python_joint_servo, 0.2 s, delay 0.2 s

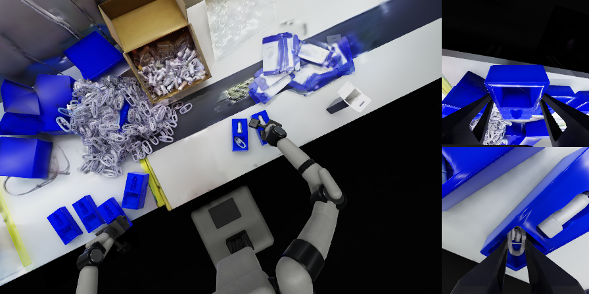R joints -34 53 -44 -79 11 54 -47, 435 -396 20, 0 1 -100, 62 -78 -1, 29. L joints -37 78 -58 -93 -84 -35 -14, 365 426 58, 26 4 -96, -19 98 -2, 79. Camera 380 -109 1079, 10 -5 -99, -44 -90 0
right.servo_j([-0.595, 0.931, -0.761, -1.380, 0.193, 0.935, -0.815])
right.gripper.move(0.029)
left.servo_j([-0.642, 1.367, -1.014, -1.625, -1.472, -0.619, -0.241])
left.gripper.move(0.079)

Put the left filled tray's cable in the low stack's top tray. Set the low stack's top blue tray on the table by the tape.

right.servo_j([-0.595, 0.931, -0.761, -1.381, 0.193, 0.935, -0.813])
right.gripper.move(0.025)
left.servo_j([-0.782, 1.471, -1.067, -1.821, -1.316, -0.685, -0.390])
left.gripper.move(0.074)
